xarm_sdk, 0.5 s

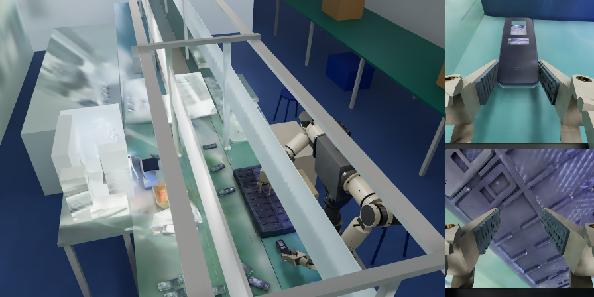R 371 -189 103, 1 1 -100, -82 57 -1, 50. L 385 246 26, 8 -77 -64, -100 -10 0, 45. Camera 1052 1438 1777, -19 -77 -60, -97 24 0
right.set_servo_cartesian([371.0, -188.6, 103.2, -179.7, 0.8, -124.9])
right.set_gripper_position(567)
left.set_servo_cartesian([384.7, 246.2, 25.6, -179.9, -50.3, -84.5])
left.set_gripper_position(509)

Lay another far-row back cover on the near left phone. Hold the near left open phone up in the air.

right.set_servo_cartesian([380.7, -203.2, 94.0, -179.7, 0.8, -139.5])
right.set_gripper_position(578)
left.set_servo_cartesian([383.7, 246.8, 18.9, -180.0, -50.2, -84.4])
left.set_gripper_position(398)
